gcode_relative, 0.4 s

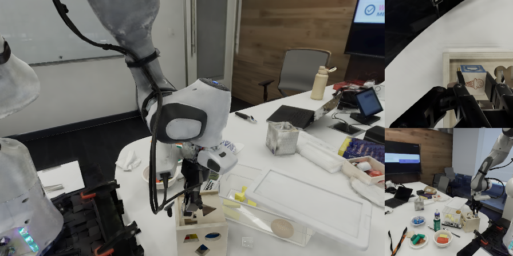R 359 -114 177, -18 8 -98, 42 91 0, 29. Camera 136 -520 645, 46 77 -44, 86 -52 -1

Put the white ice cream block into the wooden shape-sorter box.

G91 G1 X0.2 Y1.0 Z0.0 A0.0 B0.0 C0.0 S0.0
